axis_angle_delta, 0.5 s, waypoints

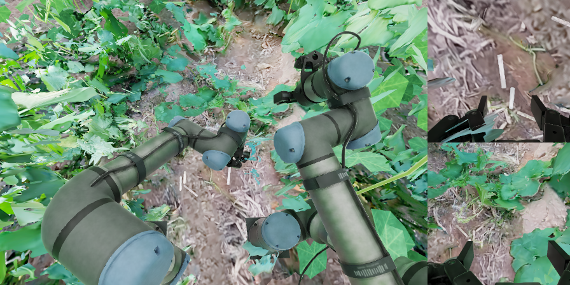R 378 -297 462, 47 2 -88, 2 -100 -1, 88. L 297 -111 173, 0 0 -100, 27 96 0, 56. Camera -90 -13 1038, 48 -3 -87, -4 -100 1

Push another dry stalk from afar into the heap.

left position: -0.5 -3.2 -6.3; rotation: 0.00 -0.04 -1.00 32.8; gripper: 5.6
